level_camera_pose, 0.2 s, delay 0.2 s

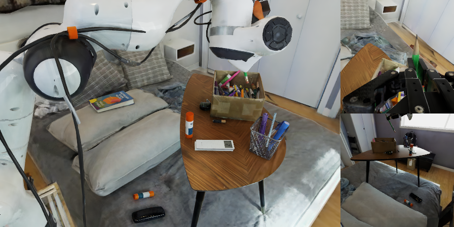R 243 291 815, 5 40 92, 97 -22 5, 7. Camera 575, -1 58 81, 100 2 0
R561573454505540592597478505007

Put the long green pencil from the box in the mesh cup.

R564570439519527594597480486000
